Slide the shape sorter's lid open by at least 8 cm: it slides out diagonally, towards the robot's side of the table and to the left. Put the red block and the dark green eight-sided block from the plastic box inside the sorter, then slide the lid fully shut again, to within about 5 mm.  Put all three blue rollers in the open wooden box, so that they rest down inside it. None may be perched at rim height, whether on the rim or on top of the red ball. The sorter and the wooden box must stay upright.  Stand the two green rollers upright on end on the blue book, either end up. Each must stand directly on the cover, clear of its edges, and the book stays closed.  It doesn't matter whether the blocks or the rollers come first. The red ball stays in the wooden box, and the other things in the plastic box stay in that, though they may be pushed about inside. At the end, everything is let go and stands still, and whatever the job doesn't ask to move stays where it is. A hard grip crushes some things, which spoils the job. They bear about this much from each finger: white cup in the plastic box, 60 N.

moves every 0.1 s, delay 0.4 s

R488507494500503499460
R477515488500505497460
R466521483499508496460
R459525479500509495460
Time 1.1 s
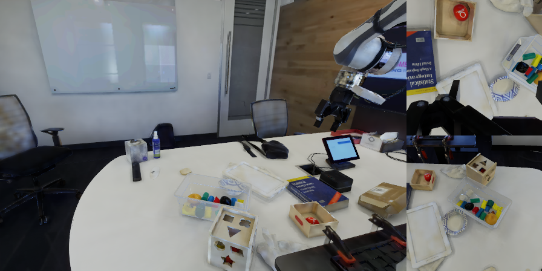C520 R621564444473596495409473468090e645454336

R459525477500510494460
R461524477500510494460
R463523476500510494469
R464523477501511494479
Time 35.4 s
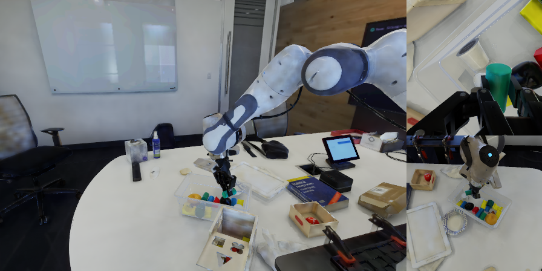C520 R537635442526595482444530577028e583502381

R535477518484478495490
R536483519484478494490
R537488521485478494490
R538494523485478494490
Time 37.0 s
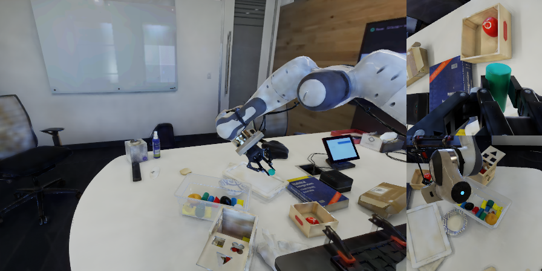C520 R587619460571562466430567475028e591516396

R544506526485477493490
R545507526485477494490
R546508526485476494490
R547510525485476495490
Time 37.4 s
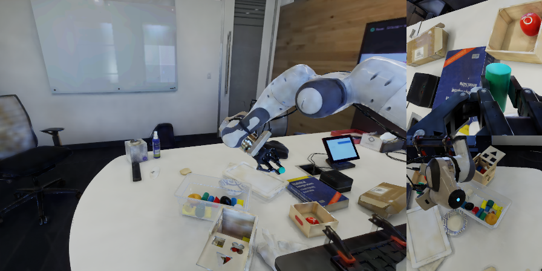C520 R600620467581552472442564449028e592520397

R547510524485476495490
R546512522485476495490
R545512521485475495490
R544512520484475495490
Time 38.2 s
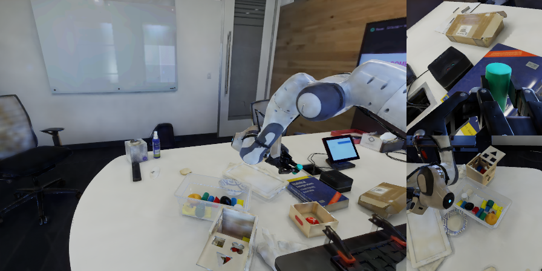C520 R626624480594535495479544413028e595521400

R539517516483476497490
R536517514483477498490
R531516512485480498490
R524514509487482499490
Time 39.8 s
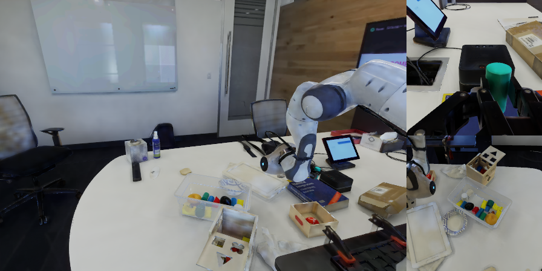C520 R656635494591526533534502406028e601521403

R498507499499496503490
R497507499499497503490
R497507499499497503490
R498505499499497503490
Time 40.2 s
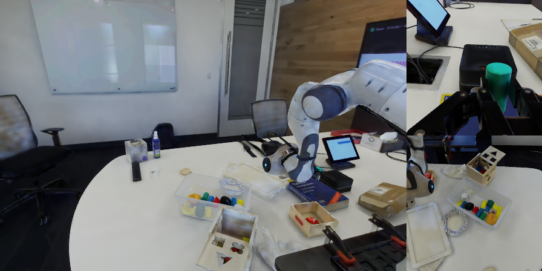C520 R658636495590526534536499407028e602521403

R499502499
hold
R500498498
R499497499
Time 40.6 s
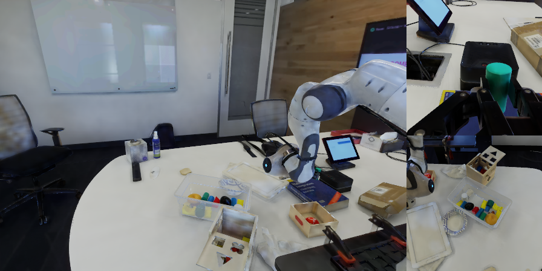C520 R657638495589528536538498407028e602520403

R499498499
hold
hold
hold
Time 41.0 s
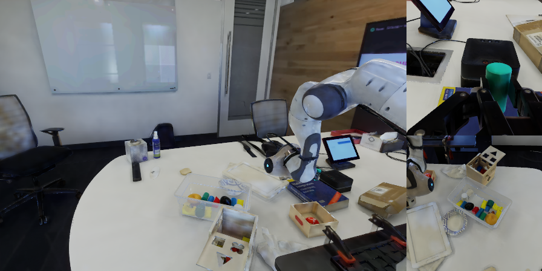C520 R657638494588530537539499408028e602520403

hold
hold
hold
R498507501
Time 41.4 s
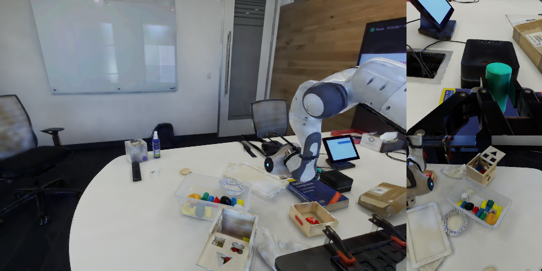C520 R657637494588530537539499408028e602519403

R498512501
R498513501
R499516502
R500517504
R500517505
R499517506
R499517507
R499517507
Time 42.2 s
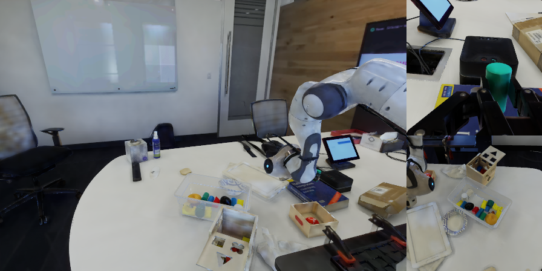C520 R657639493588530537539499408028e602520403

R500517507
R500515506
R500513506
R500511506
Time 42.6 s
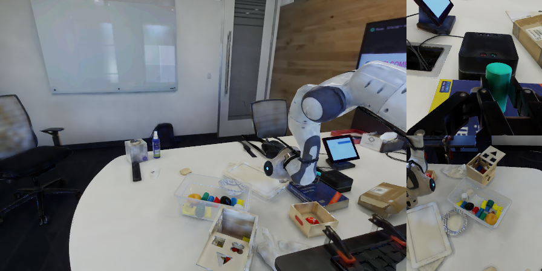C520 R657642493588530537539499408028e601522403

R500509506
R501508506
R501508506
R501508504
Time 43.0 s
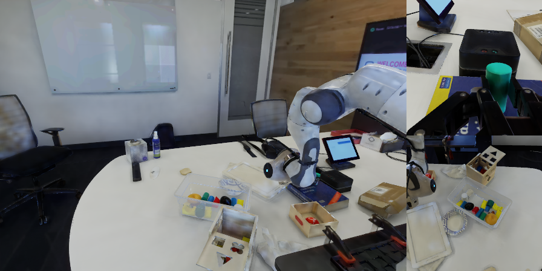C520 R657644493588530537540499408028e601524404

R502506502
R501504501
R501504499
R500504498
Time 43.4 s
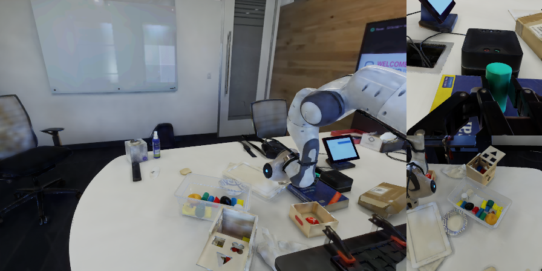C520 R656645494588530538540499408028e601525404

R500504497
R500504497
R500504497
R500504497499500500530
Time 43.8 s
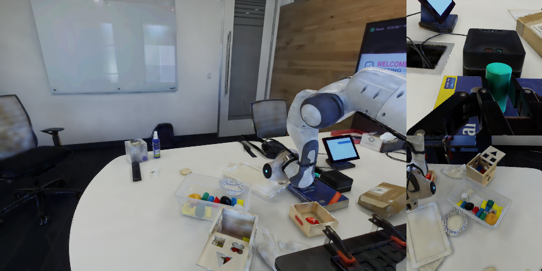C520 R657645495588529537539500408028e602526404

R500504497499500500530
R500504497499500500530
R500502498499500500522
R500498500500500500513
R500495502
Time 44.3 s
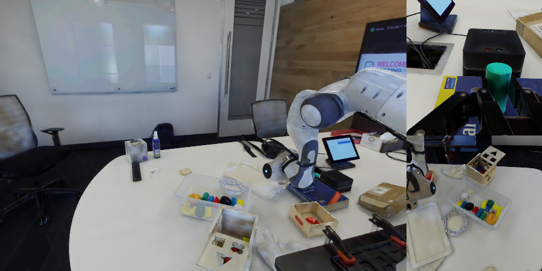C520 R657645495588529537539500408035e602527404

R500495502
R500496501
R501496500
R501496499
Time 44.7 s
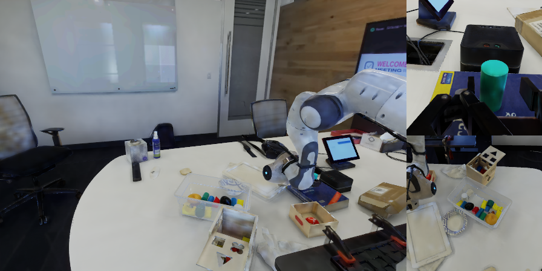C520 R657647494588529537539500408058e602528404

R500496499
R500497499
R501497499
R501489496
R501481494
R500459493499501501500
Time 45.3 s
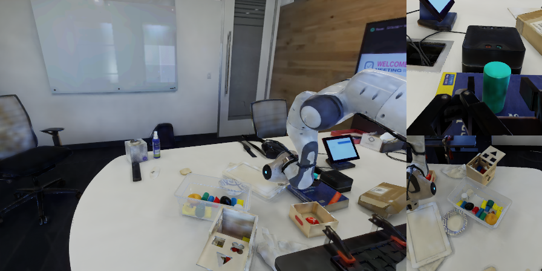C520 R657646495588529537539500408058e602527404

R500439493499501502500
R485438489500503509500
R471444483501505516500
R458466477501506519500
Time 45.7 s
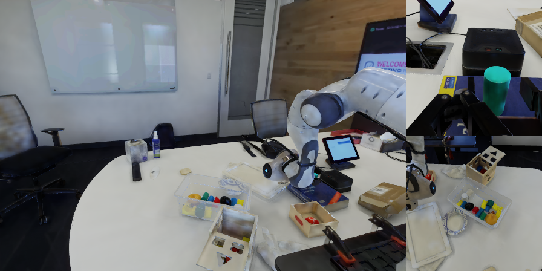C520 R657643495588529537538501408058e602523404

R451483474501506519500
R449497473501505517500
R462504478500504512500
R463506480501504511500
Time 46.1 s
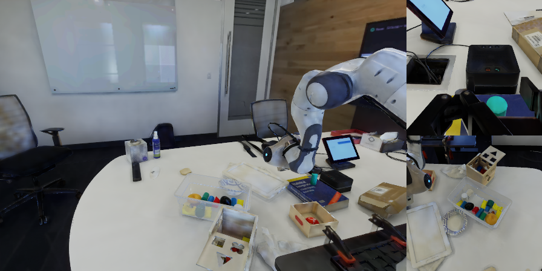C520 R652627495586538533533507406058e603509400

R462506482501504512500
R456506482502505514500
R465503485502504512500
R464502485503505512500
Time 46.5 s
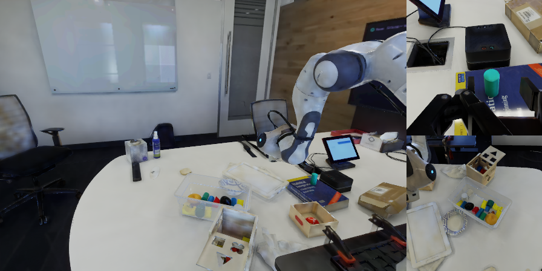C520 R638625489581550529527512404058e603500397

R462502484503506513500
R456504482504506515500
R465503485503505512500
R465503484503505512500
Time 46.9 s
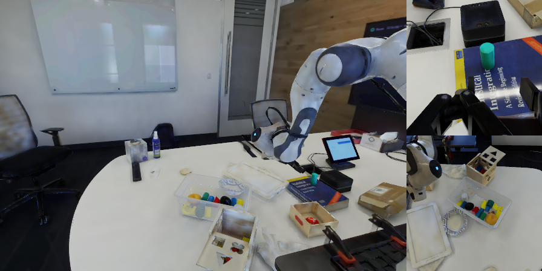C520 R627626486576560526522515404058e603497395

R463504484503506512500
R457505482503507514500
R466504485503506511500
R465504485503506512500
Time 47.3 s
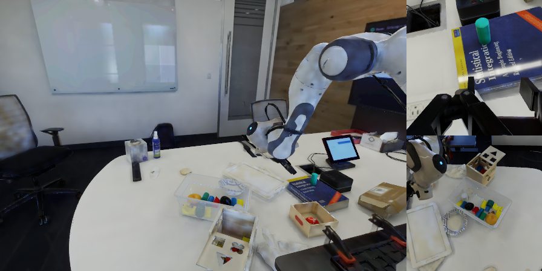C520 R615627483569568524515519403058e603494393

R463504485503506513500
R458505483503507515500
R467504485503506511500
R466504484503506512500
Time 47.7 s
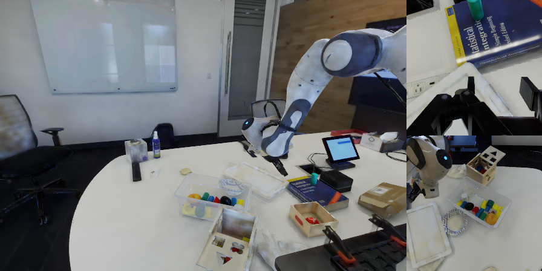C520 R603628479562576522508522403058e603492392

R464504484502507513500
R458505482502507514500
R468504485502506511500
R467504485502506511500
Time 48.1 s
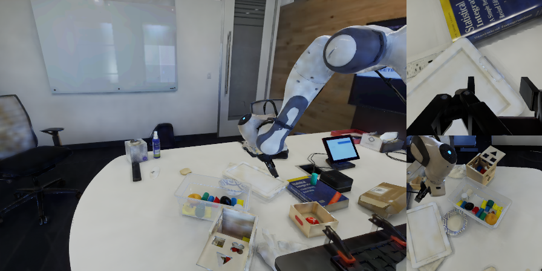C520 R592628476553582521501524403058e603491390

R464505484502507512500
R458505483502508514500
R468504485502506511500
R467504485502506512500
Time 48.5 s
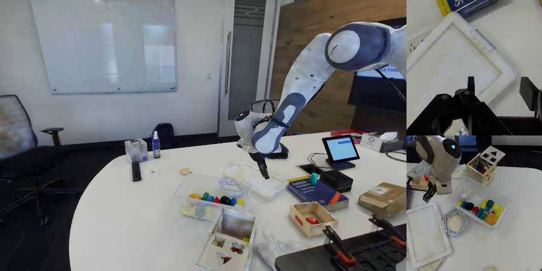C520 R580629472543588520493525404058e602490389

R465505484502507513500
R459505482502508514500
R468504484502507511500
R467504484502507511500
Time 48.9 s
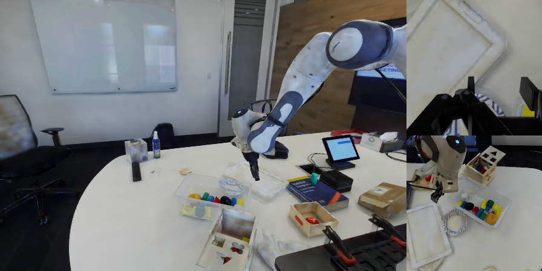C520 R568630469533592520486526404058e602489389

R465505484502507512500
R459505482502507513500
R468505484501506510500
R466506484501506510500
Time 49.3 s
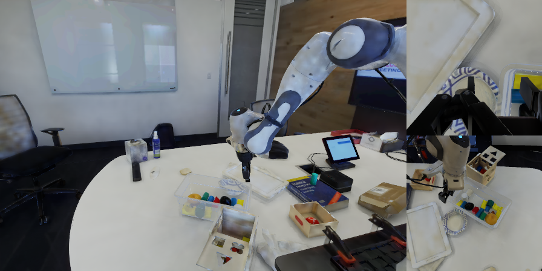C520 R557630466522595520477525406058e601489388

R463507484501507512500
R457509483501508514500
R467510485501507510500
R467518485501507511500
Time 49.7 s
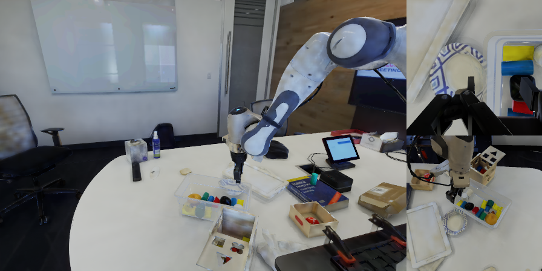C520 R546630463511597521470524407058e600489388

R465524486501507513500
R465528486501507514500
R474534489500506510500
R483536492500504505500
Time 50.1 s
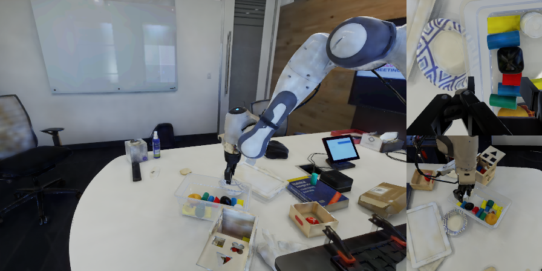C520 R534630459500597522463521410058e599490387

R490534497500503502500
R492530501
R492527503
R492524504
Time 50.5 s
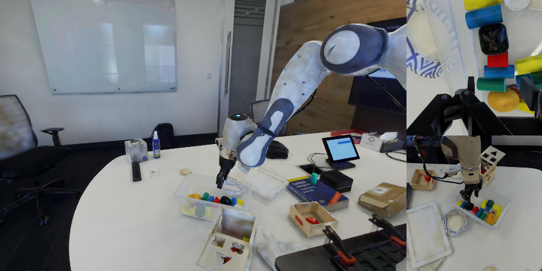C520 R526636455490597523457516411058e596494388

R493522504
R493521503
R494521503
R494521502
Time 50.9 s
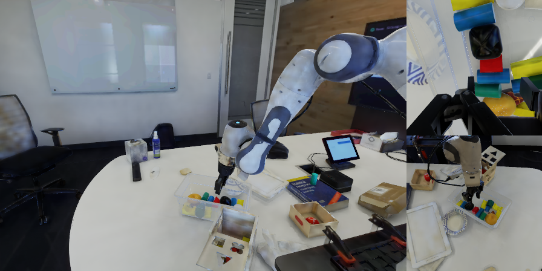C520 R525641454489597522456515411058e594498389

R495519503
R496516503
R497514503
R498512503
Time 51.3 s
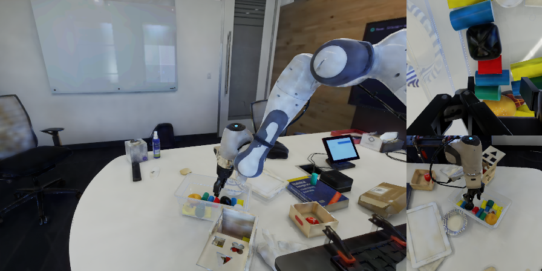C520 R524644454489597522456515412058e592500389

R498511502
R498511502
R498511501
R498508501
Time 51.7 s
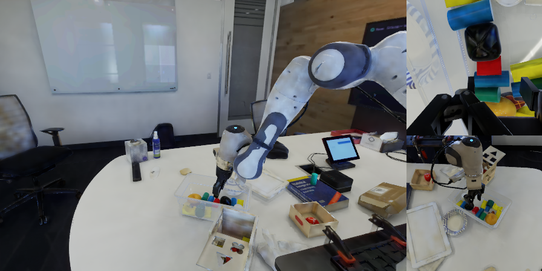C520 R523645454489597522456515412058e591502390

R499505501
hold
R501498501
R501497501
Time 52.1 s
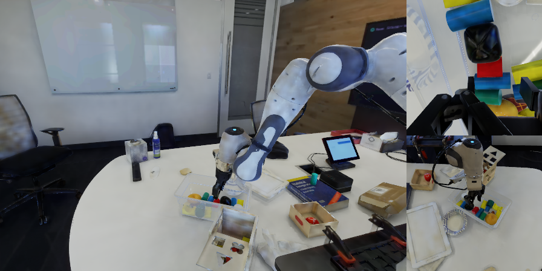C520 R523648454490597523455516412058e590503389

R501498499
R501498499
R501498498
R501498498
